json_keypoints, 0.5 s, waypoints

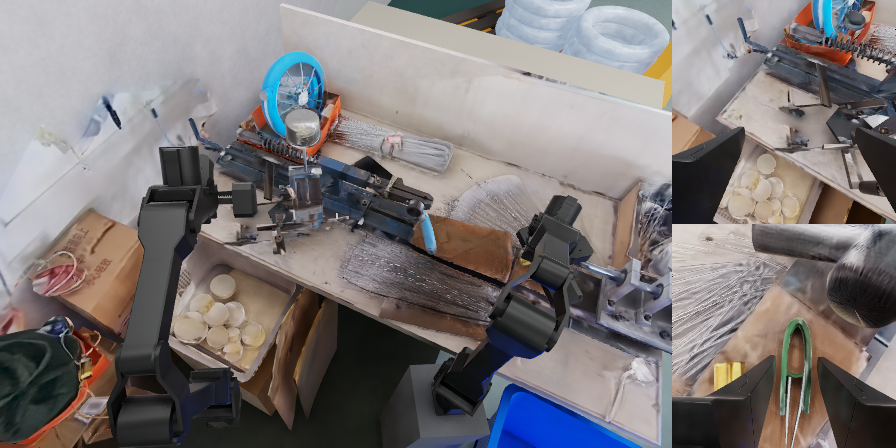R 236 -496 69, 5 -50 -87, -99 -11 1, 31. L 350 230 259, 74 0 -68, -1 -100 -1, 86. Camera -158 18 891, 56 -3 -83, -5 -100 1
{"right": {"points": [230.7, -435.8, 172.8, 261.7, -492.9, 68.7, 211.3, -498.3, 69.1]}, "left": {"points": [261.3, 230.2, 340.0, 349.3, 177.6, 258.2, 349.9, 283.4, 259.3]}}

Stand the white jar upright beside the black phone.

{"right": {"points": [229.9, -444.1, 246.0, 263.3, -500.3, 141.6, 208.1, -507.2, 142.4]}, "left": {"points": [261.2, 230.2, 339.9, 349.3, 177.5, 258.3, 349.9, 283.5, 259.4]}}
